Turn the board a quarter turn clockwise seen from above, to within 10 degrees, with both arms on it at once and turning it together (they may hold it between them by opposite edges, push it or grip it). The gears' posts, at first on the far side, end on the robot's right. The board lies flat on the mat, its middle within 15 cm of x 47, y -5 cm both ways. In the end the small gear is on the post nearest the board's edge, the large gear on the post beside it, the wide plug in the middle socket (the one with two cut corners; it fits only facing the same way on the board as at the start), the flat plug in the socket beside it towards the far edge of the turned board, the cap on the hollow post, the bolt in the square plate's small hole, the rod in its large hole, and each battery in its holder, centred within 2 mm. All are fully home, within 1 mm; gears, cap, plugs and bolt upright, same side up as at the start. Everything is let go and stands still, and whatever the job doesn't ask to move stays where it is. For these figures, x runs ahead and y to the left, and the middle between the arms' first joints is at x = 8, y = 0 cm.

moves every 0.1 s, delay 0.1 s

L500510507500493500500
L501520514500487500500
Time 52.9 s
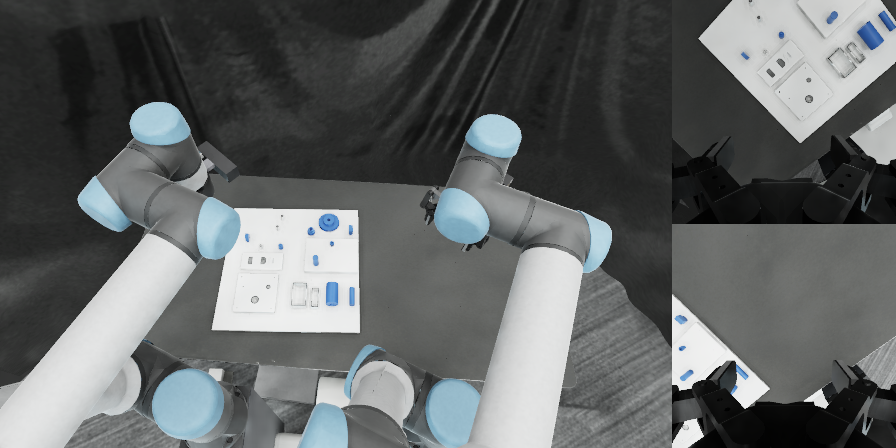C558 R558685360499600501572501431085 L434682366501600503572501431085

L502541527499480500495
L502558538499476500495
L502574548498473500475
L502585555498472500475
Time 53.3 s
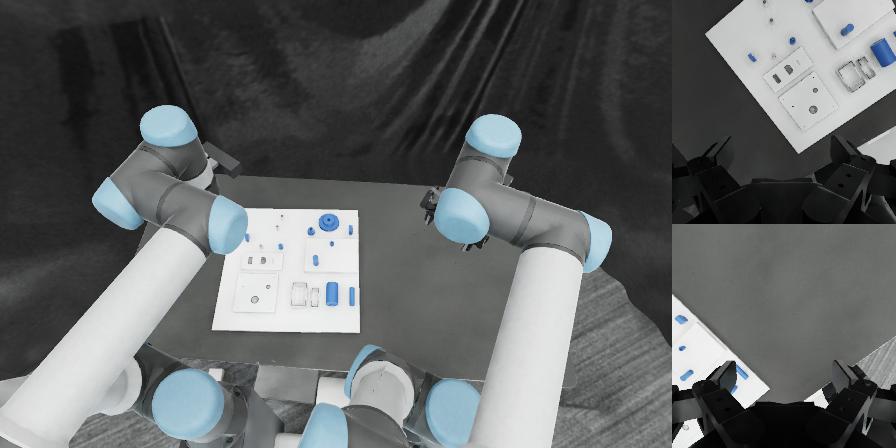C558 R558685360499600501572501431085 L434692373501600503583501444082

L502591558498472500460
L502595560498472500460
L502598558498472500460
L502600556498472500470
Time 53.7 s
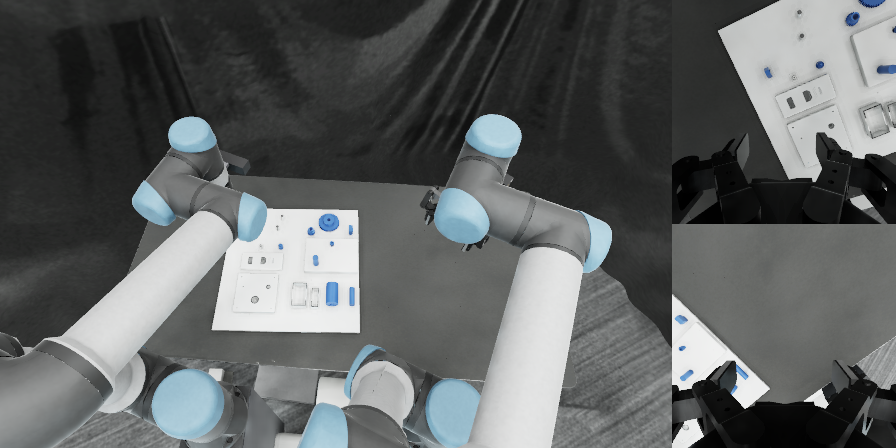C558 R558685360499600501572501431085 L435712388500600502593500464051

L501599547498472500479
L501598539498472500489
L500584526498472500495
L499571515498471500500
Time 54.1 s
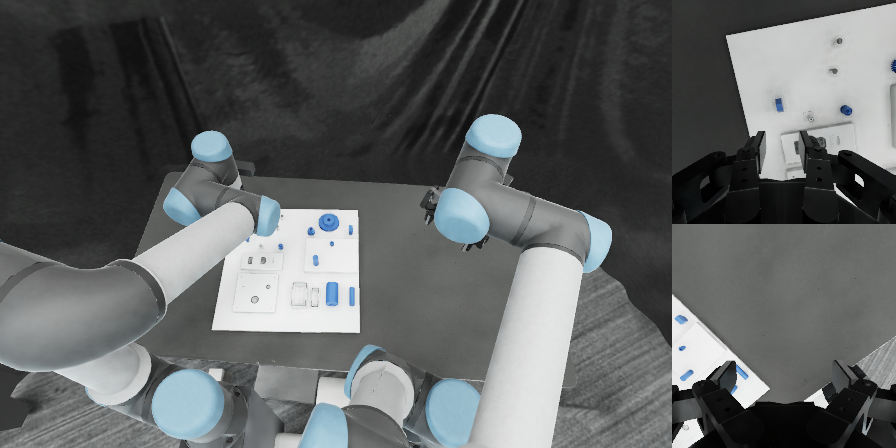C558 R558685360499600501572501431085 L435735400500600501599500487030

L499549507498478500500
L498532502499485500500
L498519499499491500500
L498511498499496500500
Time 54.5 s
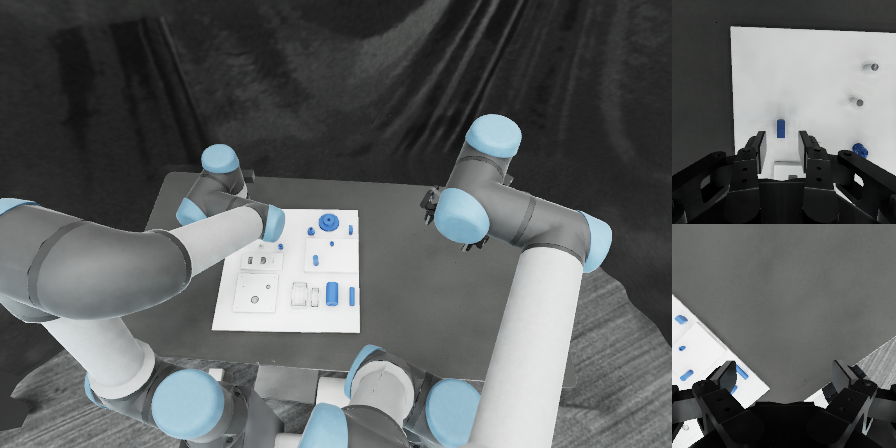C558 R558685360499600501572501431085 L435746403500600501600500504030

L498507497
L498505497
L498503497
L499502497
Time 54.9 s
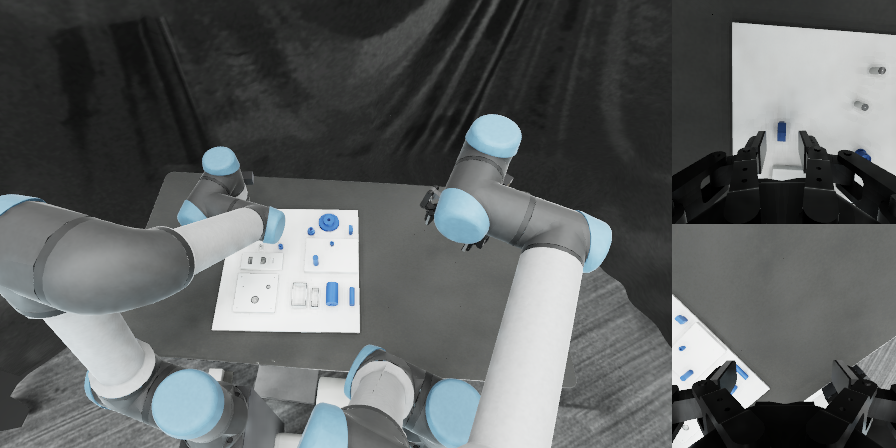C558 R558685360499600501572501431085 L435747402500600500600500505030

L499501498
hold
hold
hold
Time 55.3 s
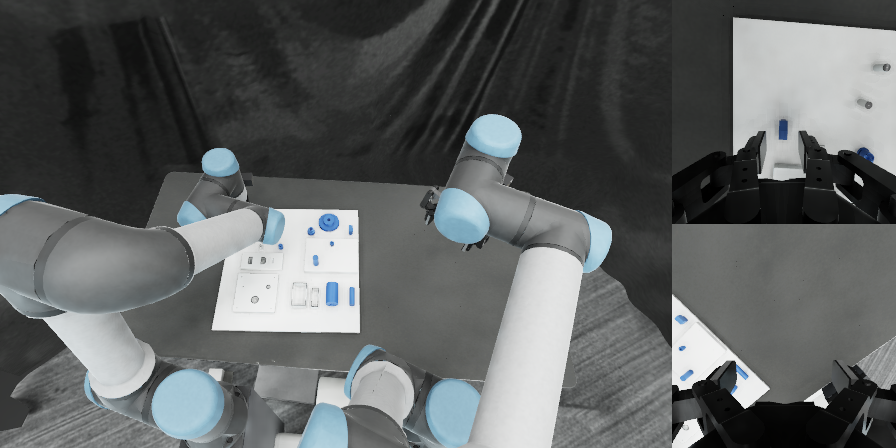C558 R558685360499600501572501431085 L435748402500600500600500505030

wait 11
L501504501500503500500
L501510501500507500500
L501515501500506500500
L501519501500505500500
L501518500500503500487
L500516499500502500487
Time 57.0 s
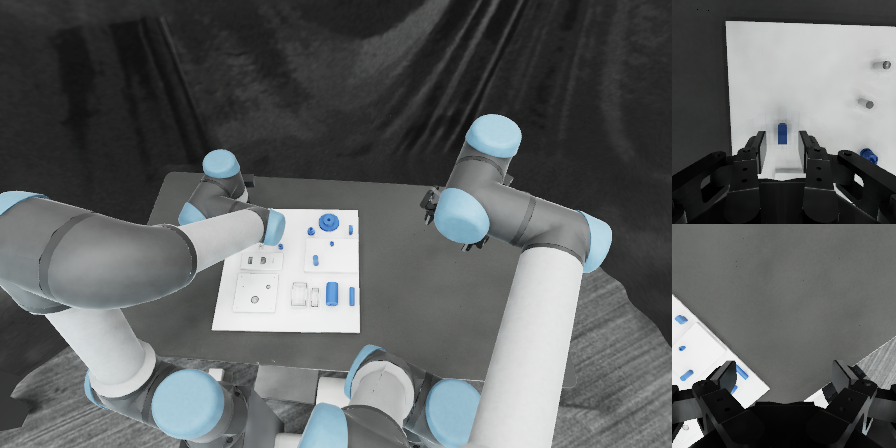C558 R558685360499600501572501431085 L435750402501600501600499501030

L500512498500501500487
L500509498
L500506497499500501495
L500505497
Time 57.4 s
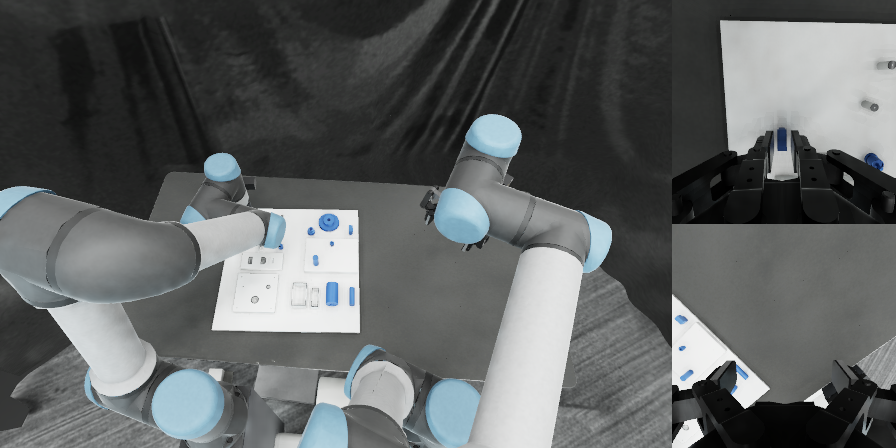C558 R558685360499600501572501431085 L435752403501600501600499500017

L500504497
L500504497
L500504498
L500503498
L499502499
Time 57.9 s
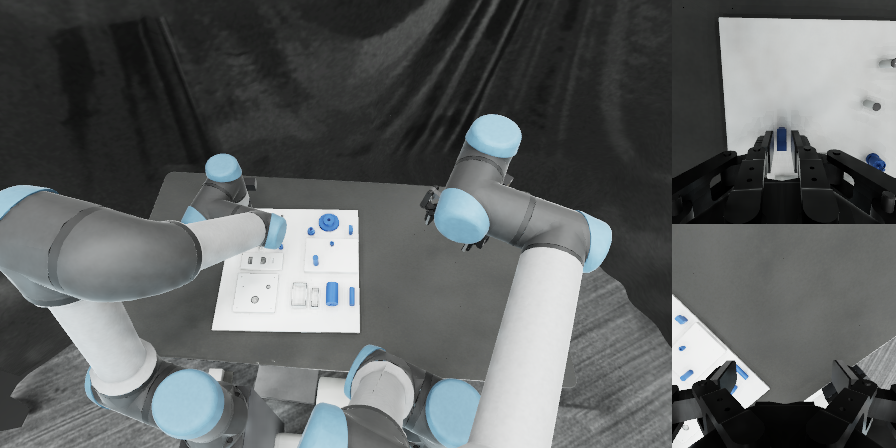C558 R558685360499600501572501431085 L435753402500600500600500500017

hold
hold
hold
hold
L500499500500500499483
